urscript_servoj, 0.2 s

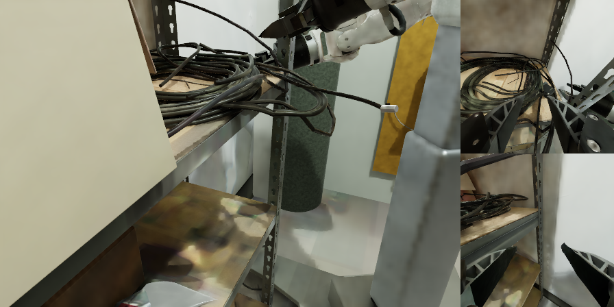R joints -124 -93 97 -99 0 -9 8, 362 -230 -34, 96 1 -29, -1 -100 -4, 78. L joints 103 -46 -60 -127 -42 24 5, 347 16 94, 62 -65 -45, -63 -75 21, 40. Camera 471 585 170, -8 -88 -46, -100 9 -1
servoj([-2.1575, -1.6173, 1.6898, -1.7307, 0.0078, -0.1586, 0.1348]) # right
rq_move(0) # right
servoj([1.8035, -0.8014, -1.0410, -2.2103, -0.7364, 0.4129, 0.0948]) # left
rq_move(125) # left

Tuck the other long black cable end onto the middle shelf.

servoj([1.9260, -0.6880, -1.1229, -2.2995, -0.7282, 0.3390, 0.1236]) # left
rq_move(108) # left
